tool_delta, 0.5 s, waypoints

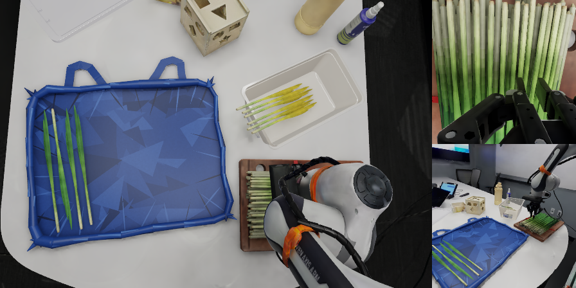R 310 758 10, -1 100 -1, -5 1 100, 20. Camera 853, 15 97 17, 99 -15 0

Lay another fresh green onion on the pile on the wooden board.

R682507489500499434499
